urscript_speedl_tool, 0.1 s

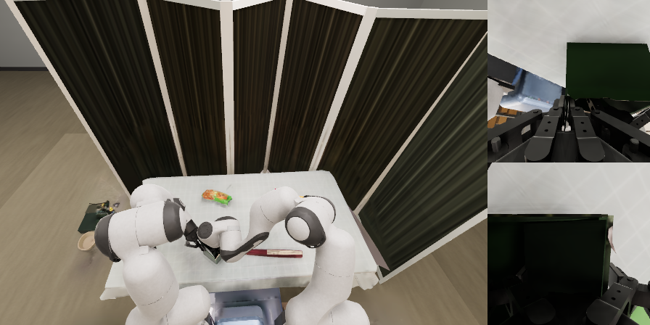R -84 1117 463, 16 96 23, 57 -28 77, 85. L -176 1055 418, 59 62 -51, 62 5 78, 4. Camera 1150, 2 72 70, 100 -3 0

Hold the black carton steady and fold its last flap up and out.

speedl(in_tool([0.002, 0.002, -0.025, 0.03, -0.03, -0.01]), a=5) # right
rq_move(0) # right
speedl(in_tool([0.000, 0.000, 0.000, 0.00, 0.00, 0.00]), a=5) # left
rq_move(254) # left
